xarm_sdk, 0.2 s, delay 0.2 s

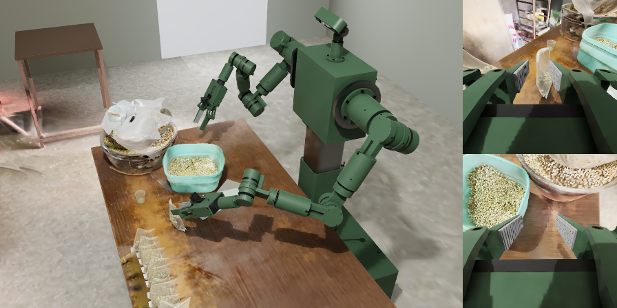R 448 -364 178, 51 5 -86, 10 -99 0, 60. L 675 119 128, 51 -69 -51, -79 -61 3, 37. Camera 953 1475 1314, -28 -78 -56, -94 34 0
right.set_servo_cartesian([447.5, -364.1, 177.7, -180.0, -30.9, 5.9])
right.set_gripper_position(599)
left.set_servo_cartesian([675.4, 118.8, 128.0, 176.2, -58.9, -49.4])
left.set_gripper_position(365)

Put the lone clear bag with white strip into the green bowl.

right.set_servo_cartesian([447.6, -364.1, 177.7, -180.0, -30.9, 6.0])
right.set_gripper_position(612)
left.set_servo_cartesian([683.3, 108.4, 121.6, 176.1, -59.0, -49.5])
left.set_gripper_position(0)
